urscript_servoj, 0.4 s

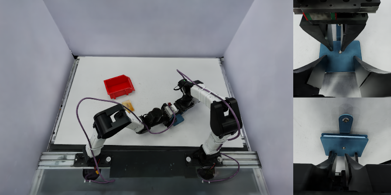R joints 17 99 66 -57 -3 77, 270 -177 47, -1 5 -100, -86 -50 -2, 19. L joints -62 119 52 49 0 0, 250 -153 33, 46 -83 -31, -88 -48 0, 59. Camera -164 9 946, 51 0 -86, 0 -100 0
servoj([0.2916, 1.7358, 1.1596, -0.9951, -0.0470, 1.3414]) # right
rq_move(204) # right
servoj([-1.0785, 2.0820, 0.9088, 0.8599, -0.0003, -0.0044]) # left
rq_move(95) # left

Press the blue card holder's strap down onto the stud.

servoj([0.2969, 1.7340, 1.1478, -1.0039, -0.0020, 1.3788]) # right
rq_move(206) # right
servoj([-1.0787, 2.0871, 0.9090, 0.8119, 0.0005, -0.0067]) # left
rq_move(92) # left
